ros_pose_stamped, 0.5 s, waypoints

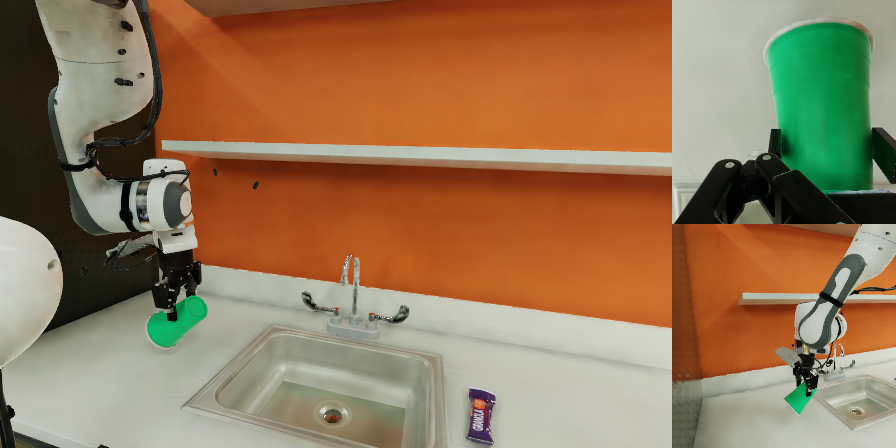R 498 179 226, 11 1 -99, 99 11 11, 67. Camera -100 -353 560, 95 27 -16, 28 -96 4
pose: {position: {x: 0.4979, y: 0.1789, z: 0.2258}, orientation: {x: 0.667, y: 0.743, z: 0.041, w: 0.039}}
gripper: {position: 0.0674}

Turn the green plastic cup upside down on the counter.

pose: {position: {x: 0.4945, y: 0.1650, z: 0.2398}, orientation: {x: 0.676, y: 0.734, z: 0.018, w: 0.058}}
gripper: {position: 0.0672}
